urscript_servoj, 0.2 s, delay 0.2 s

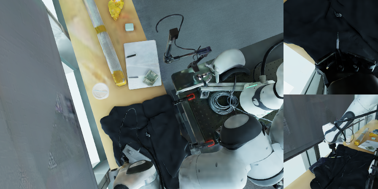R joints 22 66 -17 -70 14 126 -36, 691 98 53, -14 -12 -98, -65 76 0, 6. Camera 588 -75 1076, -5 -15 -99, -95 32 0
servoj([0.3837, 1.1565, -0.3014, -1.2168, 0.2367, 2.1960, -0.6289])
rq_move(237)

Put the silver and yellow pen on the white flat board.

servoj([0.3533, 1.0149, -0.3250, -1.4537, 0.2346, 2.2832, -0.7339])
rq_move(255)
